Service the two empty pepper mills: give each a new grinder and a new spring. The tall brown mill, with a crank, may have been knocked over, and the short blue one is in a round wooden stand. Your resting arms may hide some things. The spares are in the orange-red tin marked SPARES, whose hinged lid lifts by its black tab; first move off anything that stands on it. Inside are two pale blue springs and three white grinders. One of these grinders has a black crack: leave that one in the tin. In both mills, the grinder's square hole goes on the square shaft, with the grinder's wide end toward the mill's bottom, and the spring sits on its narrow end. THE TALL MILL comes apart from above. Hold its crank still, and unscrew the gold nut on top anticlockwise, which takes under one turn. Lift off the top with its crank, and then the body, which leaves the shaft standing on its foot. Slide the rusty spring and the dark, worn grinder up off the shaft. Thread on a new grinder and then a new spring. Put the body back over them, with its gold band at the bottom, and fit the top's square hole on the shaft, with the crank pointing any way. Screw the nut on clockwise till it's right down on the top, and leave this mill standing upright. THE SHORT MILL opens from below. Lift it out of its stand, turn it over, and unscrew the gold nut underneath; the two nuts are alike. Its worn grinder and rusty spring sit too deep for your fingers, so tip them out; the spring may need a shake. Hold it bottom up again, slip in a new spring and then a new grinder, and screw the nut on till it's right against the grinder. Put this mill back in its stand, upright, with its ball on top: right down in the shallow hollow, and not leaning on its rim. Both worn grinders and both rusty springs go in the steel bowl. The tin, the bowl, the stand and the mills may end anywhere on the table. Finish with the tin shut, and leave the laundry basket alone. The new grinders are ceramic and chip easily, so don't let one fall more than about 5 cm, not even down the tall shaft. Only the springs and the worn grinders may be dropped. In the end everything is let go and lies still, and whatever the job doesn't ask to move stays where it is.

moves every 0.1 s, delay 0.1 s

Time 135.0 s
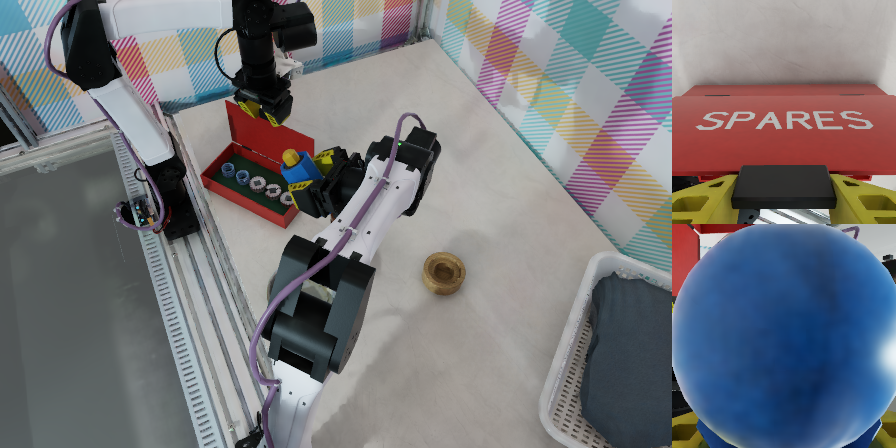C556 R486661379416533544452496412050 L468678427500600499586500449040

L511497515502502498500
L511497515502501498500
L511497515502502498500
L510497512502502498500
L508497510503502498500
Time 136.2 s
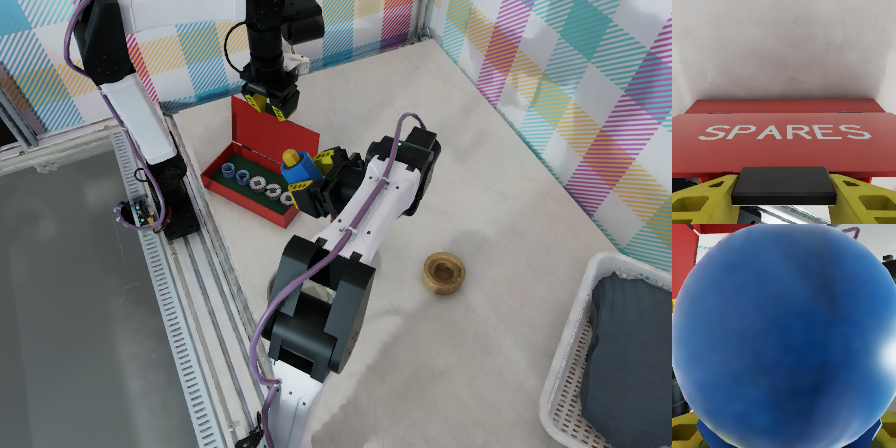C556 R486661379417533544452496412050 L471679432498600497585500448040

L504496504503500498500
L503496503503500498500
L503496503503500498500
L503496503503500498500
L503496503503500498500
L502496503502499498500
L501497502
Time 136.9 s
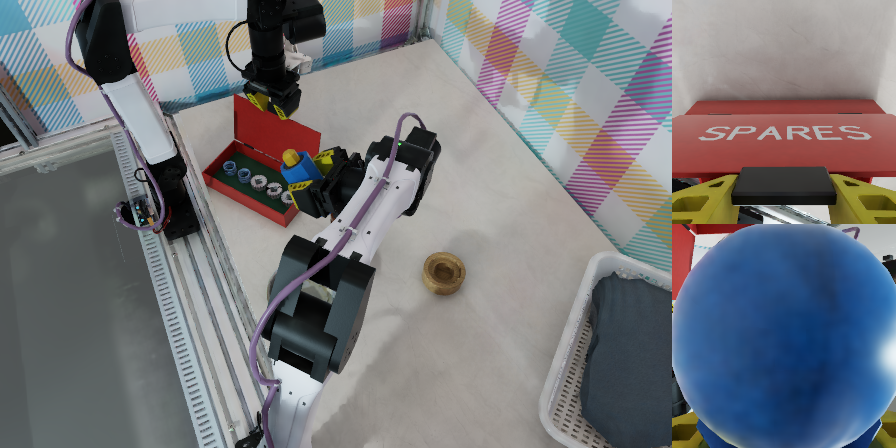C556 R486661379417533544452496412050 L471679432499600498585500447040

L500498501
hold
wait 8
L500499499500499499516
L500499499500499499516
L498501495497501501509
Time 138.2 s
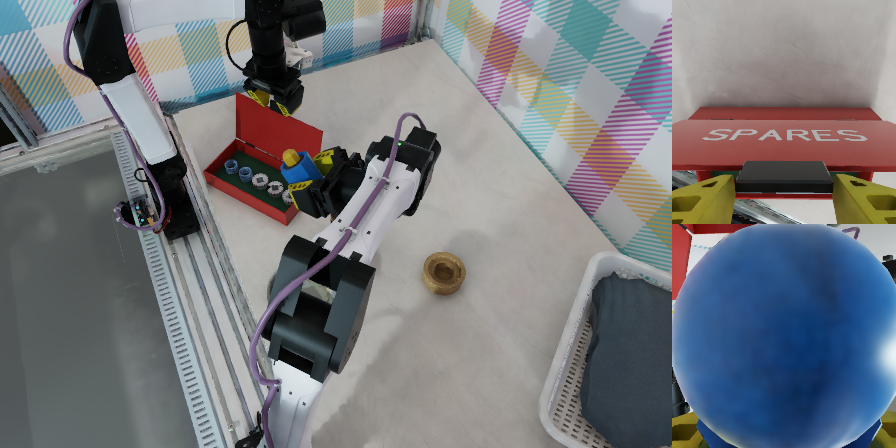C556 R486661379417533544452496412050 L474676436505600507586499449055

L493508488493502505500
L492496487492503506500
L492481487492502506500
L493482489493502506500
L493492489493502506500
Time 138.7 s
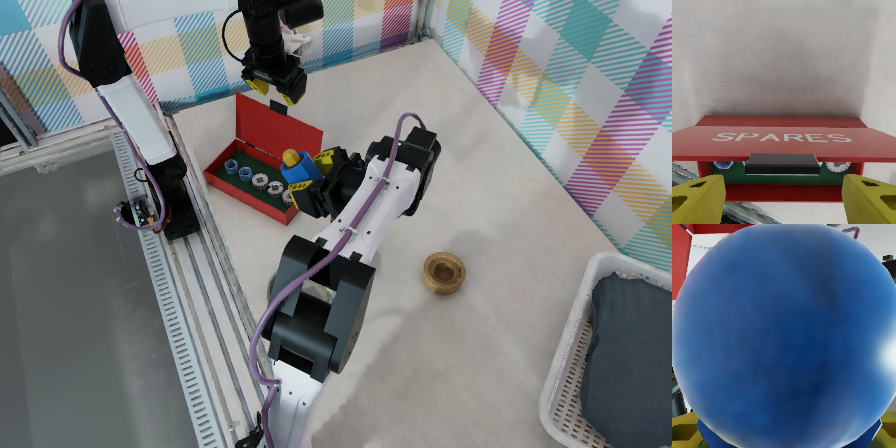C556 R486661379417533544452496412050 L475668436509599508586497449055

L489507488493525510500
L491510488494547510500
L494509490495565509500
L495509490496575509500
L496509490496580509500
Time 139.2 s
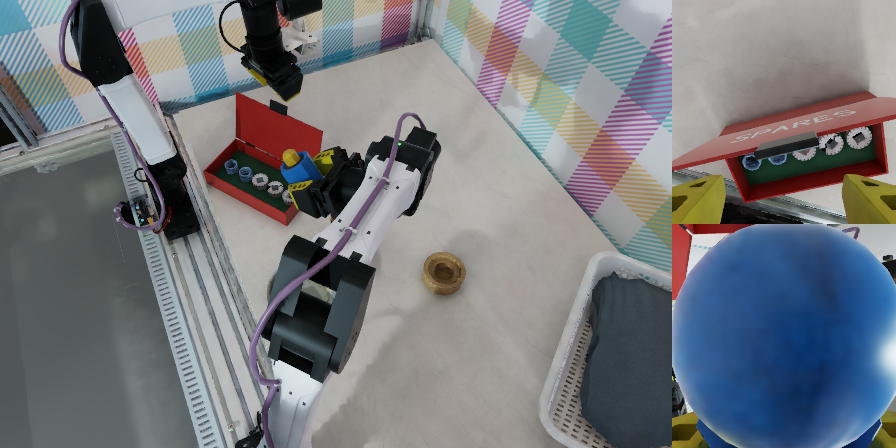C556 R486661379417533544452496412050 L473668436506600507555503416055

L496508491497583508500
L496508491497584508500
L497508491497585508500
L497508490497585508500
L496508490497586508500
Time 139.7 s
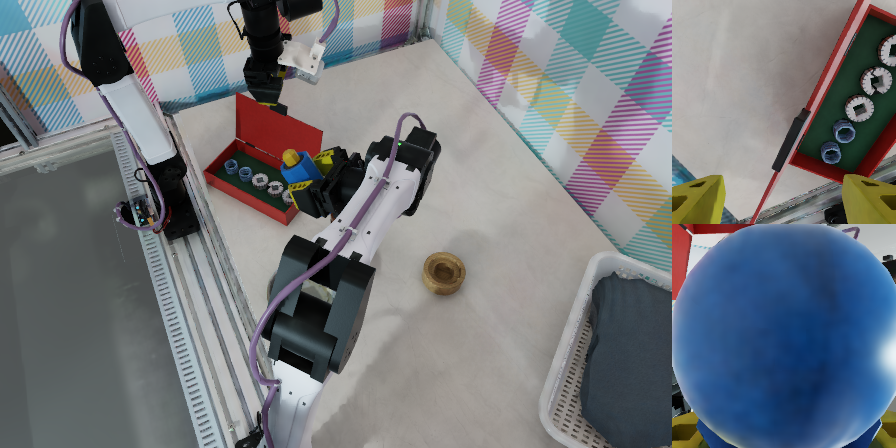C556 R486661379417533544452496412050 L473668436505600507464508407055

L496508490497586508500
L496508490497586508500
L498500477496569502500
L499492463495553497500
L500484452493539492500
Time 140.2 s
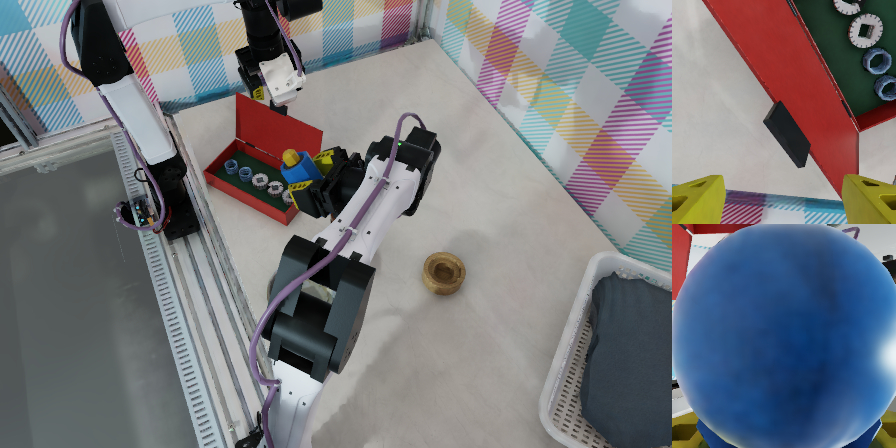C556 R486661379417533544452496412050 L473668435506600507408508461055

L500478443492533488500
L499477442491528488500
L499479443490526489500
L499479444490525489500
L500478445490524488500
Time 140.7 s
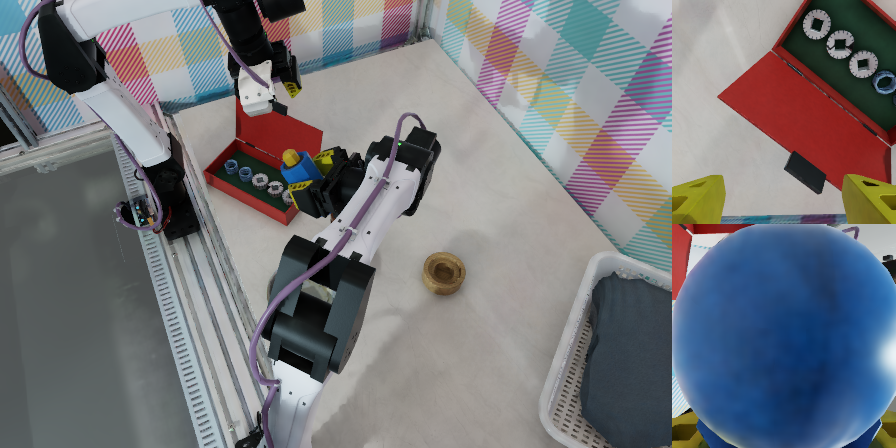C556 R486661379417533544452496412050 L475657418526597500403526497055

L500476445491524488500
L501475445491524487500
L502475446492523487490
L504475447491523486490
L506473447491522485494
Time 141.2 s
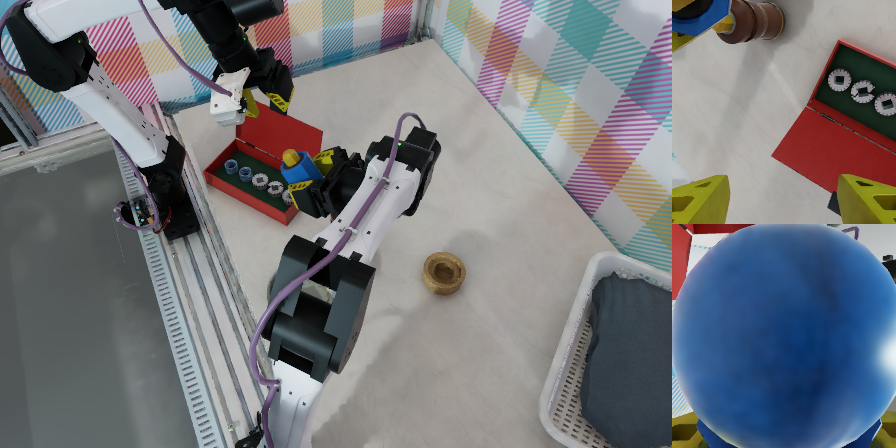C556 R486661379417533544452496412050 L475648400540591488412542521045

L507472447491521484500
L507480457492517488500
L507488468493511492500
L508495477494508495500
L507498479494507496500
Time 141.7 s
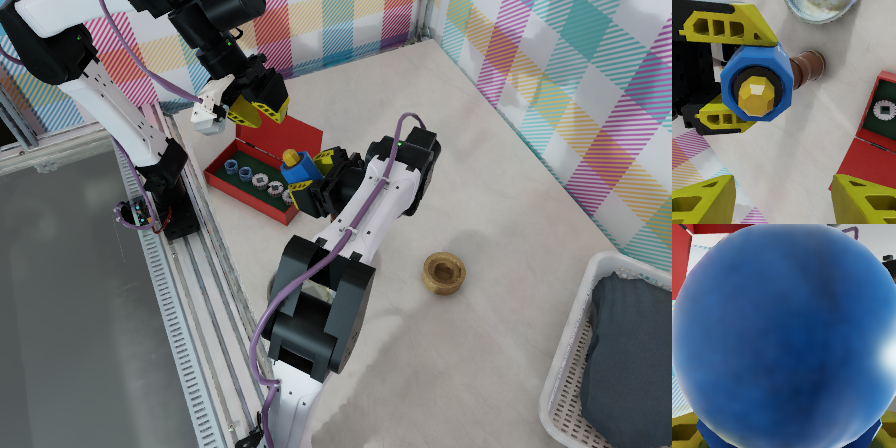C556 R486661379417533544452496412050 L477642389549584478423554533045

L507500479495507497500
L505502481495506498500
L503504484495506500500
L502505487496505501500
L501505488496505501500
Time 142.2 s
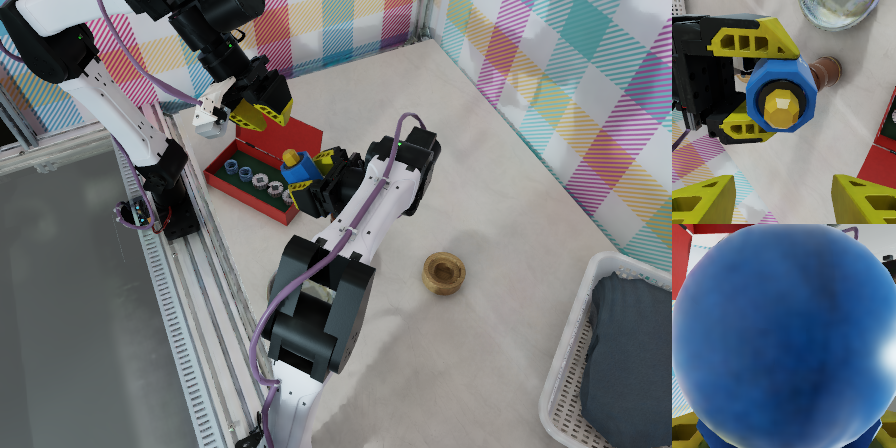C556 R486661379417533544452496412050 L479641386551582475425557534045

L500505488496505501500
L500505488496505501500
L500504489496504501500
L500501491497504500500
L500500494498503500500
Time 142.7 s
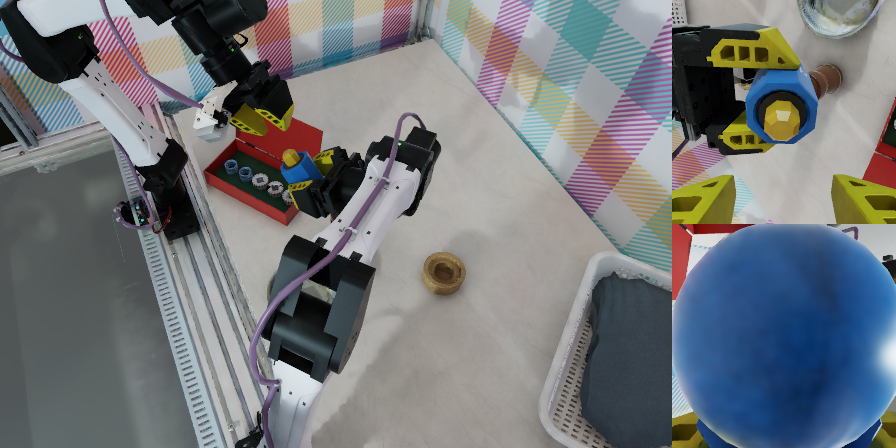C556 R486661379417533544452496412050 L479642384550582472426558535045

L499500497
hold
hold
hold
hold
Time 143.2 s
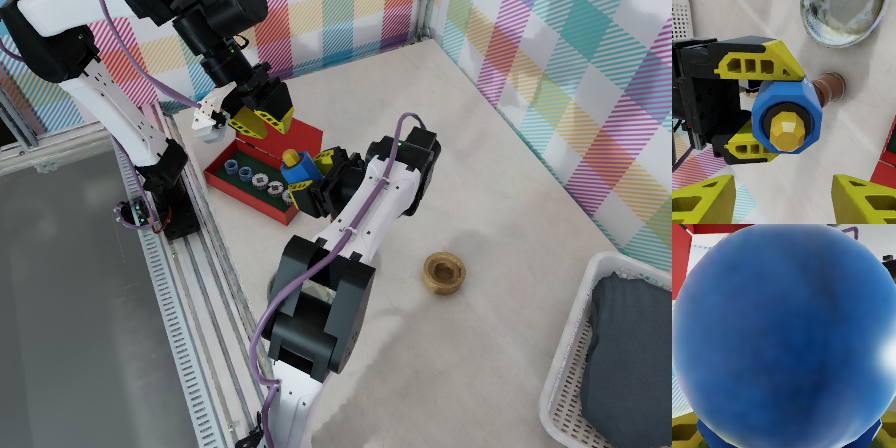C556 R486661379417533544452496412050 L479642383550581470426558535045

L504509497503504499500
L507515494505508498500
L508516493505509498500
L510511495504506497500
L512508496503503497500
L511509496502502498500
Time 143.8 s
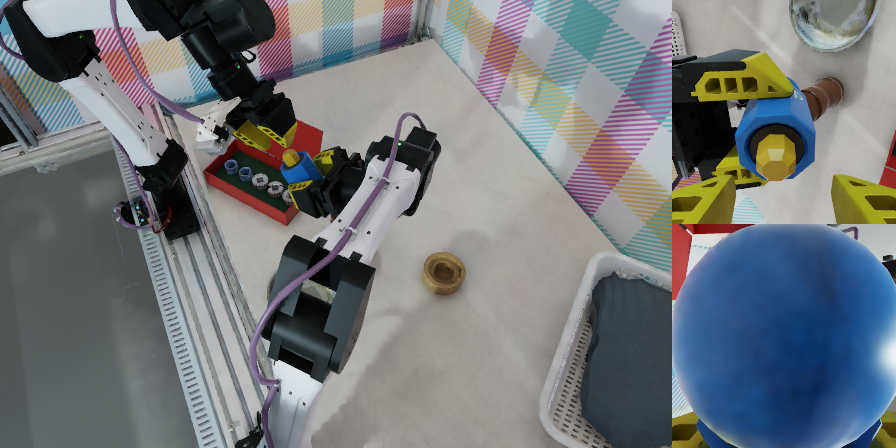C556 R486661379417533544452496412050 L480647381548582469429557542045

L509507498
L509507499
L509507499
L510509499
L510510499
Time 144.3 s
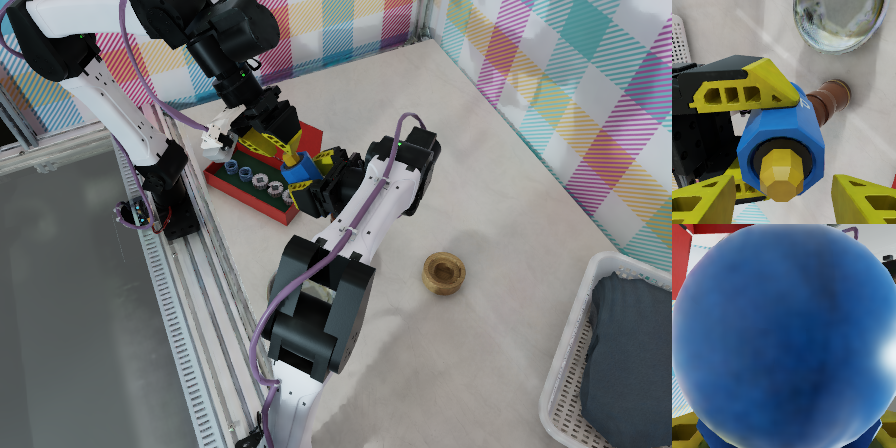C556 R486661379417533544452496412050 L482649380548581468431558543045

L509510499
L508508499
L507505500
L506504501
L505504502
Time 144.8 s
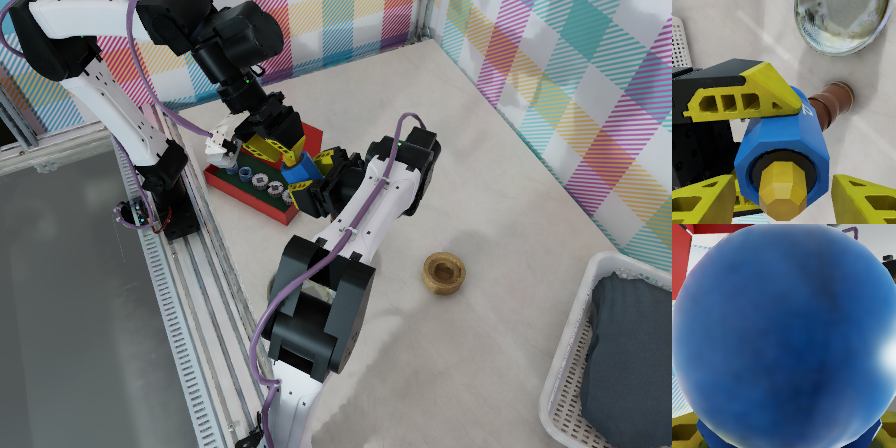C556 R486661379417533544452496412050 L483651379549581468432558544045

L505504502
L505504502
L504504503
L503502503
L502500503
L501500502
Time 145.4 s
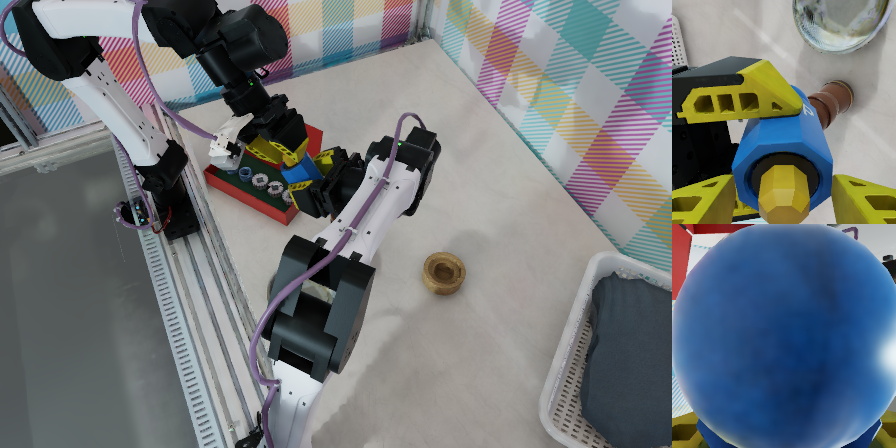C556 R486661379417533544452496412050 L484652379548582469431557544045

hold
hold
hold
hold
L500500500500500500471
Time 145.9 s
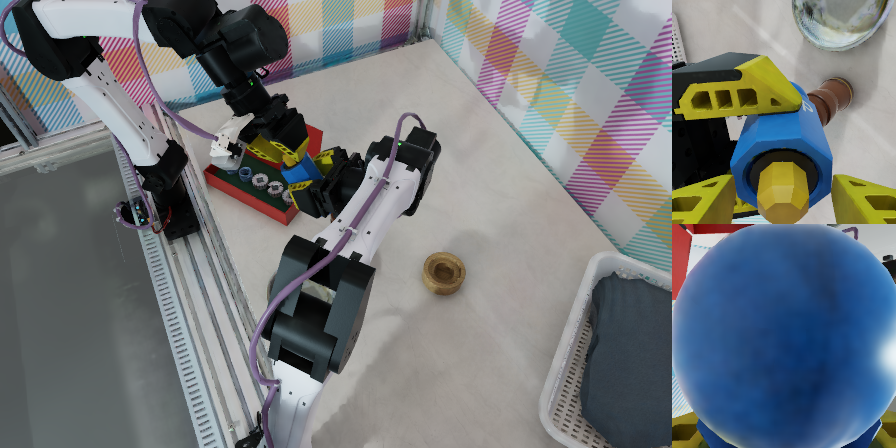C556 R486661379417533544452496412050 L484652379548582470431557544045

L500499500500500500471
L500499500500500500485
L500500500500500500494
L500500500500500500494
L500500500500500500494
L500500500500500500504
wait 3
L500499500489482507500
L499499500479465513500
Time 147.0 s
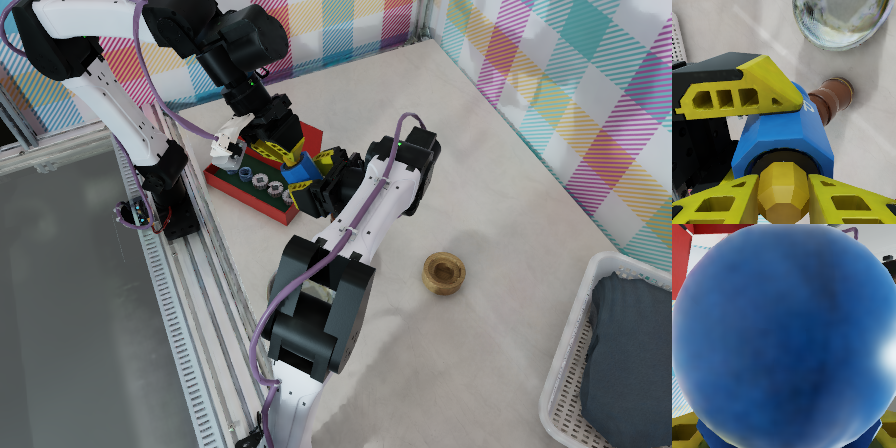C556 R486661379417533544452496412050 L484652379548582470429557542022

L499499501470450519500
L499499501465442522500
L499498501462438524500
L499498501461436525500
L499498501460435525500
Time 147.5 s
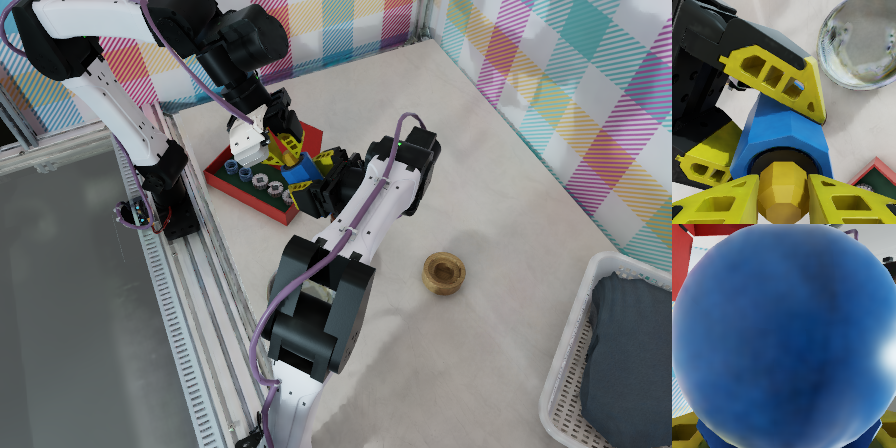C556 R486661379417533544452496412050 L484652379549582470413544479022

L498498500459435526500
L498498500459434526500
L497498500459435526500
R499498500 L497498500459435526500
R499498500 L496498500458435526500
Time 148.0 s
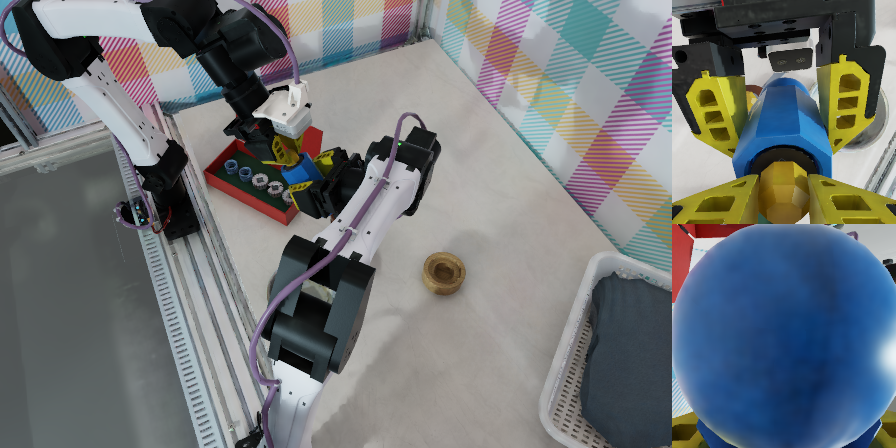C556 R486661379417534544452497412050 L485651380550582471458493410022

R499498500 L496498499458435526500
R499498500 L496498499457435526500
R499497500 L496497499457435526500
R499497500 L496497499457435526500
R499497501 L495497498457435526500
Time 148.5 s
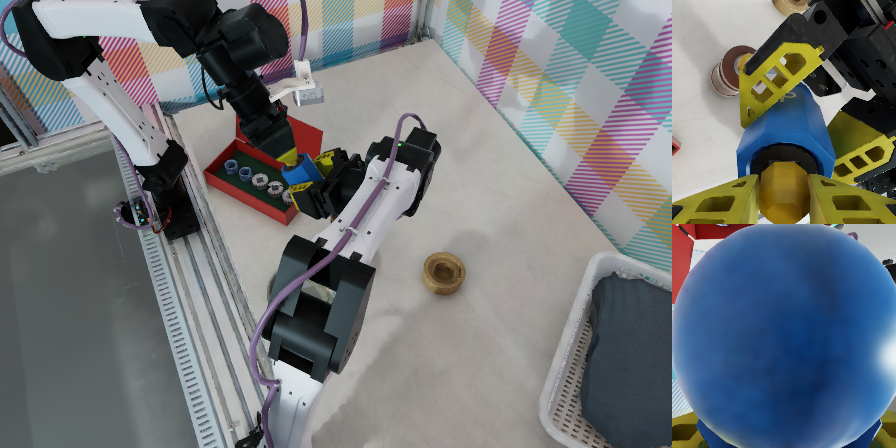C556 R486661378417534544452496412050 L484652380550582471530453417022

R499497501 L495496498457436525500
R499497501 L495496498457436525500
R499497501 L495496497457436525500
R499497501 L496496497468453519500
R499497501 L496496497478470512500
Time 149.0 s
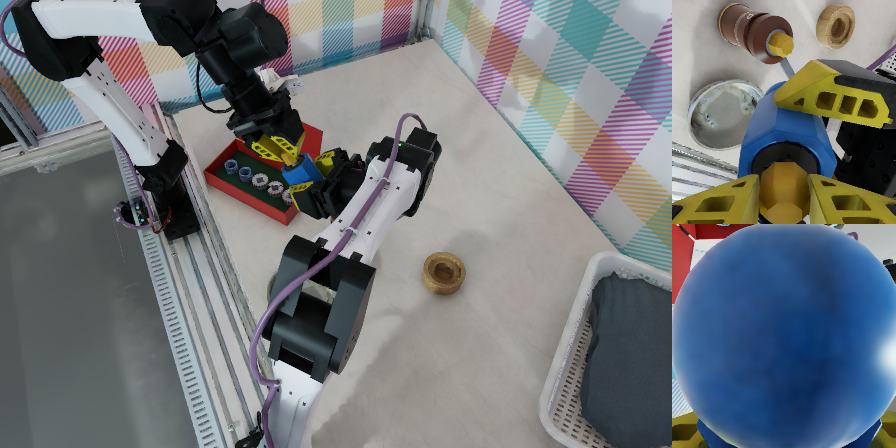C556 R486661378417534544452496412050 L484652380549582472585447495022

R499497501 L495493497486485505500
R499498500 L493490498491492501500
R499498500 L491487498493496498500
L490484499493498497500
L490487500495498497500
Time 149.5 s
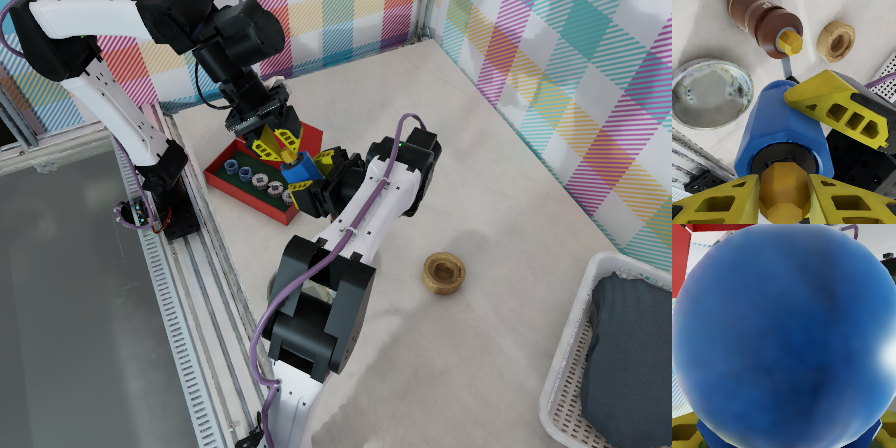C556 R486660379416531544452496412050 L483650380551581471586449510022

R502503500499500497490 L492489499495499498500
R503505500499501496490 L493491499496499499500
R504506500499501496490 L493492500496499499500
R503506500498501496490 L493492499496499499500
R503506500498501496490 L493492499496499499500
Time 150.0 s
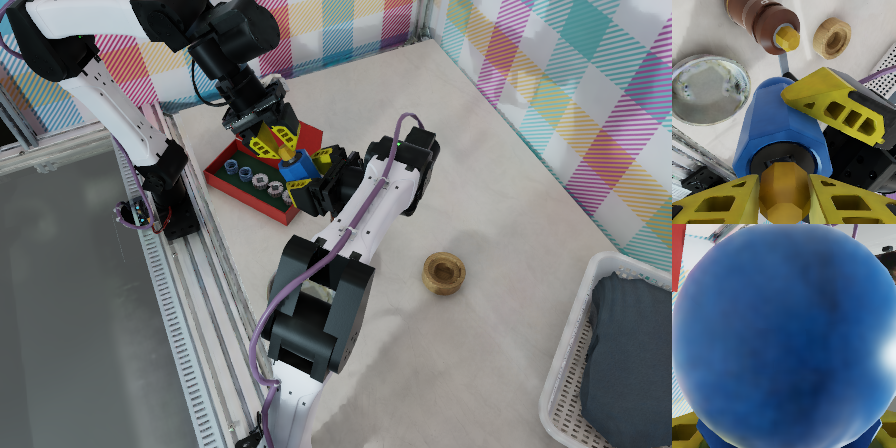C556 R485659379415529544453496412050 L483649380552580471585449511022

R503505500499501496490 L493493499497500499500
R503506500498501497490 L495495499
R503506501 L496497498
R501505501 L498499499
R500503500
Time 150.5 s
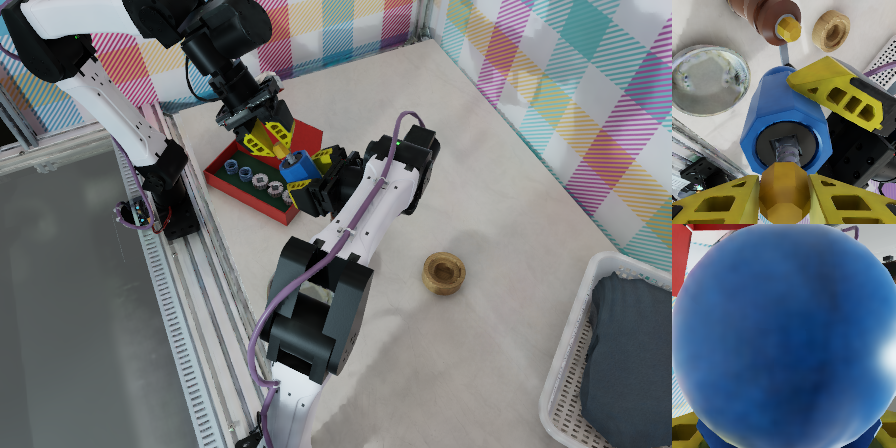C556 R486660379417533544452498412050 L481647380553579468585449513022

R500502500 L502499501
L502499501
L502499501
L502499501
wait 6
R495502495503502494490 L503493501504504500500
R490502490505505487490 L505485501508508500500
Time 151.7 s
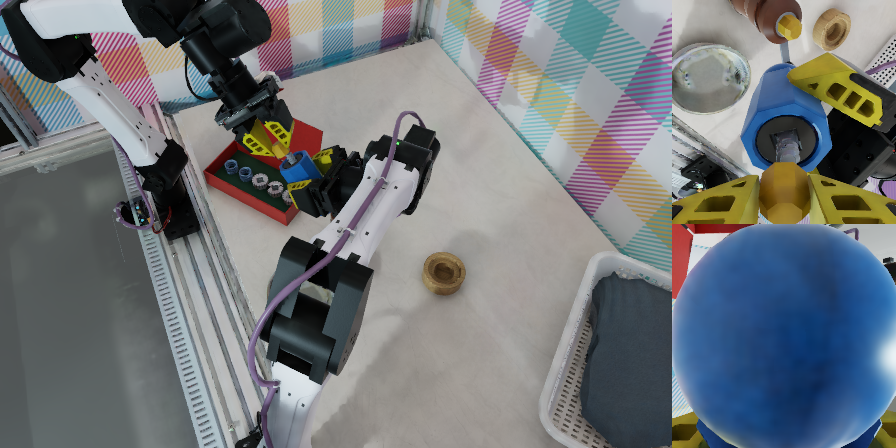C556 R486660379417534545452497412050 L481647380553579468585448513022

R489501485508507481490 L512483502513514500500
R490492487512508476490 L515489503518518502500
R497491491515509474490 L516497506521520504500
R503498492514511473490 L516500510522521505500
R508505492513512473490 L517503516523522504500
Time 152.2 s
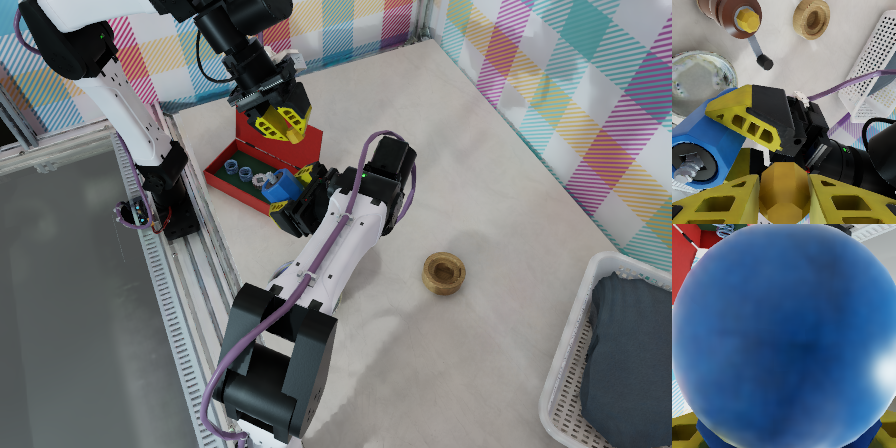C556 R480661369427545552448512416050 L488637379550581469584446492022

R511507493513512472490 L517505519523522504500
R514507494514512471490 L518511522523523502500
R518506494514512471490 L519515523523523500500
R521508495515512470490 L519522526523524501500
R524510496516512470490 L522524528523524501500
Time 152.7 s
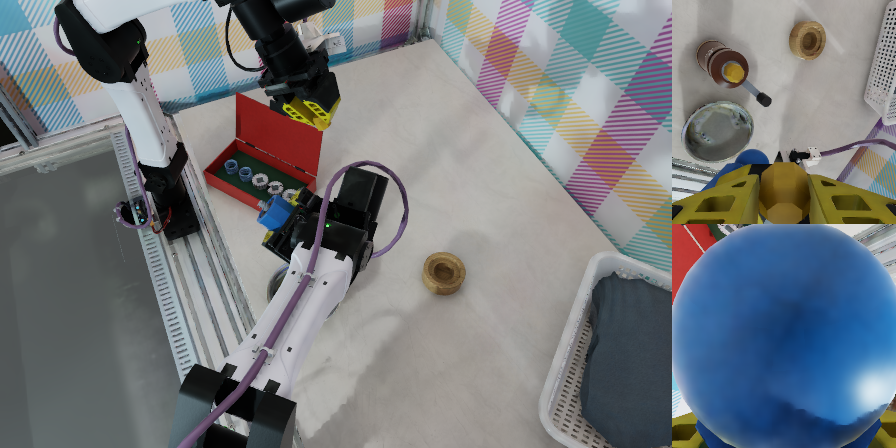C556 R480666360447557563446534423050 L498636385545587478577450460022

R527513498516512469490 L523530529522524504500
R530513501517511468490 L523536530521524506500
R527504508516509473490 L515529522516518506500
R528504510517509473490 L512531520514518508500
R530505511518509472490 L511534521513518510500
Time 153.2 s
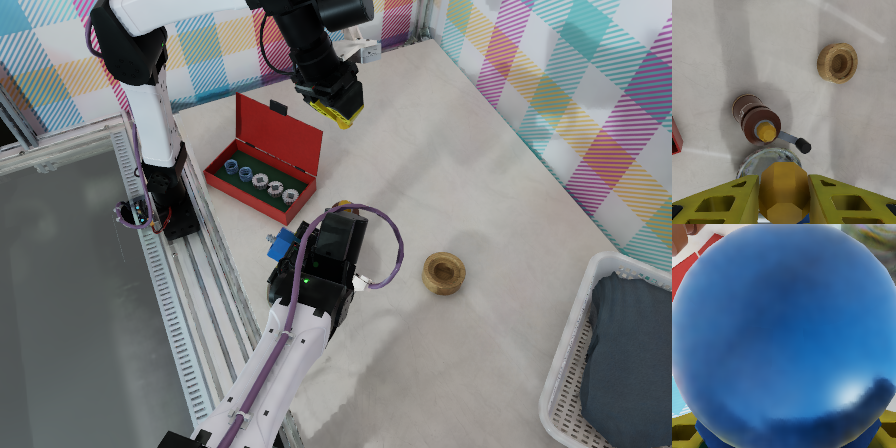C556 R484676354468563570450552431050 L506646394537592487566464434022

R528503510517508475490 L510533519511515510500
R530505511516508474490 L509539521511515512500
R532505514518509473490 L506542520510516514500
R531503514518509474490 L504540519509515514500
R528499515517508476490 L502546519508515514500
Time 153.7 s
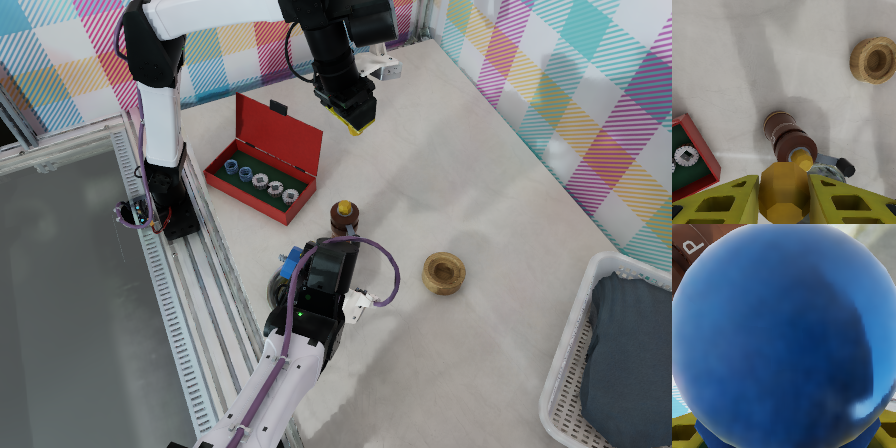C556 R489690350485564575458565437050 L511658400526596492555479419022

R528491519518507478490 L500549519508515512500
R527489520518507479490 L499553520507516512500
R524488518515506482490 L501542516506512509500
R522490516513506484490 L504544515505512507500
R520488516512506485490 L503548514505512507500
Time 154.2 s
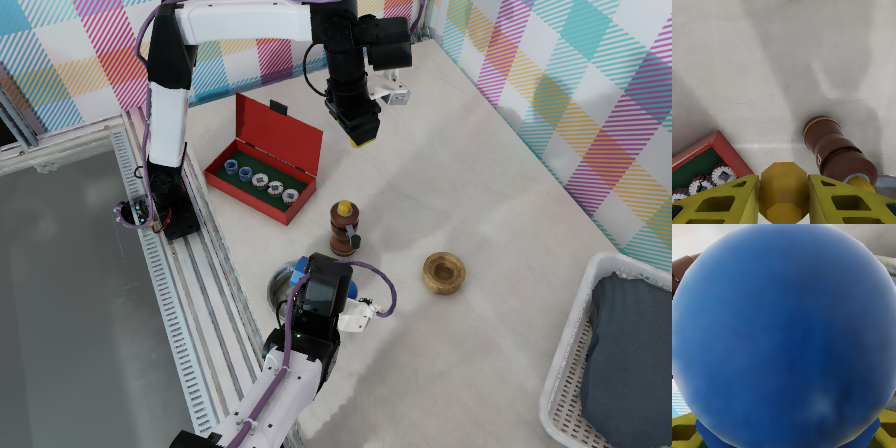C556 R492693352494559580464574443050 L512670405516599495544489411022

R520490514512506485490 L501555516505513508500
R518489513511505486490 L501545514504510507500
R519490512510505487490 L501547514504511506500
R519490513510506487490 L500549514503511506500
R520492513511506486490 L497556514503512508500
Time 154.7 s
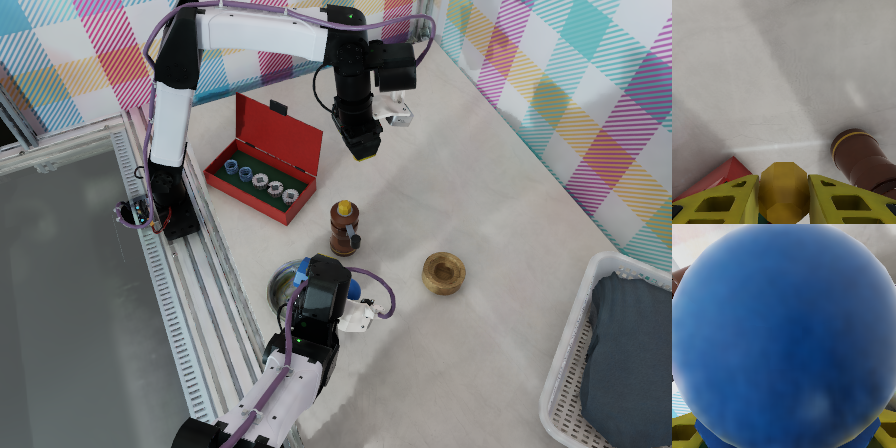C556 R494695352497557582467577445050 L513684409511599497533493406022

R519491511510506487490 L497547513503510507500
R517488511510506488490 L496548512503510507500
R517483512510505488490 L496547511503510506500
R516482512510505489490 L494550511502510507500
R515484511509505489490 L492549511502509508500
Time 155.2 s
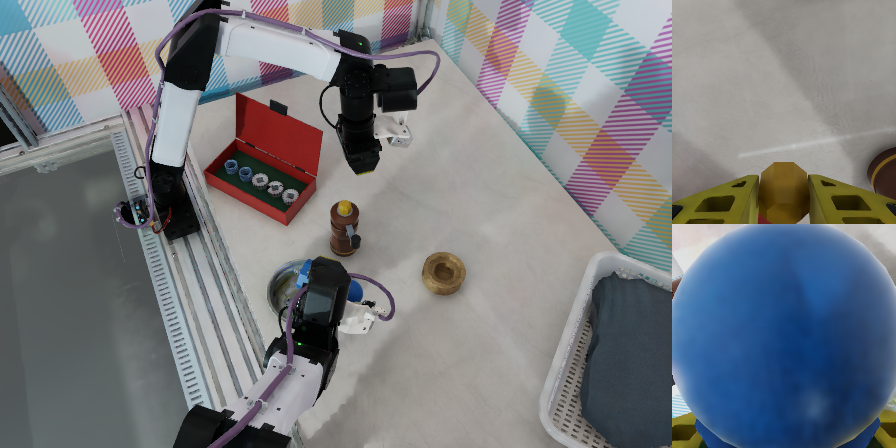C556 R494697352499557582469578446050 L513697412507600498524496403022

R515484511509505490490 L492537509502506507500
R514485510508505491490 L492532507502505505500
R512487509507504493490 L492529505501504505500
R508488507506503495490 L489531505501503506500
R505490506505501497490 L488530505501503507500
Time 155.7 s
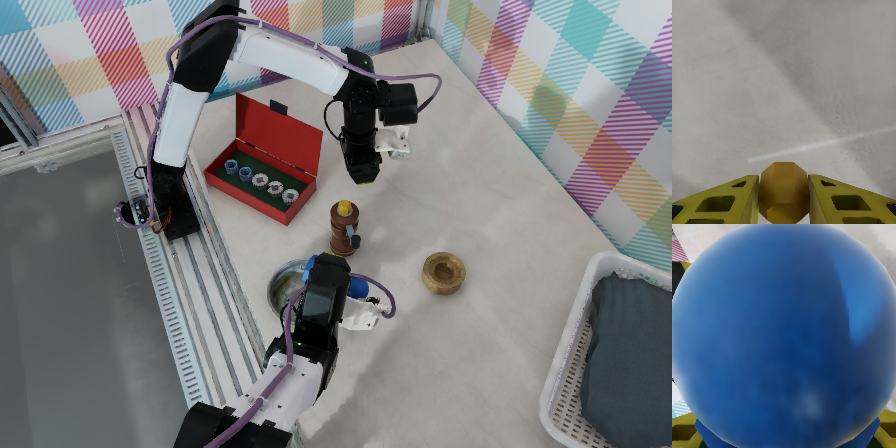C556 R498695354506553585473583451050 L515706413507600499519498402022

R502493504504501498490 L487529505501502507500
R501496502 L488528505501502507500
L487527505501501507500
L487528504501501507500
L486526504501501507500
